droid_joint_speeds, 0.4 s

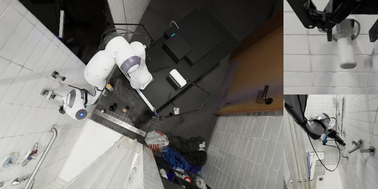R joints 2 -2 -8 -133 -72 137 111, 569 -174 749, 35 -68 -65, -90 -44 -2, 66. Camera 199 300 1770, -11 -13 -98, -77 64 0

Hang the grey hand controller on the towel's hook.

[0.00, 0.00, 0.00, 0.00, 0.00, 0.00, 0.00, 0.25]
